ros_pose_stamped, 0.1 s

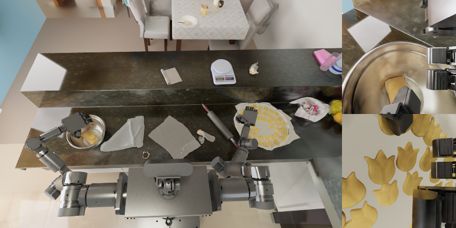R 565 -620 33, 24 -16 -96, -55 79 -27, 39, tips -60 -67 136, -68 -114 135, -44 -130 133, -6 -90 63. L 443 548 195, 10 36 -93, 92 -39 -6, 22, tips -57 92 119, -57 117 115, -35 143 124, -11 105 32. Camera -102 6 1257, 50 -3 -86, -4 -100 2
right_pose: {position: {x: 0.5649, y: -0.6200, z: 0.0328}, orientation: {x: -0.302, y: 0.942, z: -0.116, w: 0.089}}
right_gripper: {position: 0.0390}
right_thumb: {thumb_x: -0.0596, thumb_y: -0.0668, thumb_z: 0.1363}
right_index: {index_x: -0.0683, index_y: -0.1136, index_z: 0.1349}
right_middle: {middle_x: -0.0439, middle_y: -0.1304, middle_z: 0.1330}
right_ring: {ring_x: -0.0057, ring_y: -0.0897, ring_z: 0.0630}
left_pose: {position: {x: 0.4429, y: 0.5482, z: 0.1947}, orientation: {x: -0.820, y: -0.539, z: -0.142, w: 0.128}}
left_gripper: {position: 0.0223}
left_thumb: {thumb_x: -0.0570, thumb_y: 0.0918, thumb_z: 0.1188}
left_index: {index_x: -0.0574, index_y: 0.1168, index_z: 0.1147}
left_middle: {middle_x: -0.0345, middle_y: 0.1427, middle_z: 0.1237}
left_ring: {ring_x: -0.0110, ring_y: 0.1049, ring_z: 0.0325}

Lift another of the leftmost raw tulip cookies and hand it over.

right_pose: {position: {x: 0.5622, y: -0.6239, z: 0.0320}, orientation: {x: -0.247, y: 0.958, z: -0.120, w: 0.082}}
right_gripper: {position: 0.0420}
right_thumb: {thumb_x: -0.0605, thumb_y: -0.0678, thumb_z: 0.1357}
right_index: {index_x: -0.0682, index_y: -0.1134, index_z: 0.1348}
right_middle: {middle_x: -0.0439, middle_y: -0.1302, middle_z: 0.1329}
right_ring: {ring_x: -0.0057, ring_y: -0.0897, ring_z: 0.0629}
left_pose: {position: {x: 0.4430, y: 0.5483, z: 0.1946}, orientation: {x: -0.820, y: -0.539, z: -0.142, w: 0.128}}
left_gripper: {position: 0.0239}
left_thumb: {thumb_x: -0.0569, thumb_y: 0.0920, thumb_z: 0.1185}
left_index: {index_x: -0.0572, index_y: 0.1164, index_z: 0.1144}
left_middle: {middle_x: -0.0343, middle_y: 0.1421, middle_z: 0.1235}
left_ring: {ring_x: -0.0110, ring_y: 0.1049, ring_z: 0.0323}
